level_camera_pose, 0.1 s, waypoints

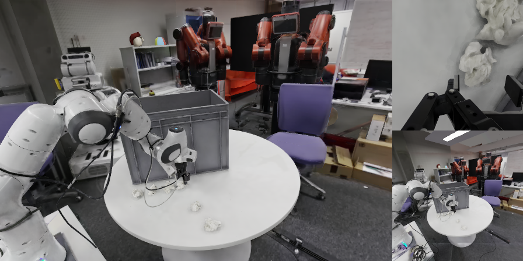R -126 695 929, -3 98 19, -55 -17 82, 62. Camera 745, -3 40 92, 100 7 0
R469674482497598519445483582062

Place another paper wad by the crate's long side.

R469657475497598518445483582062
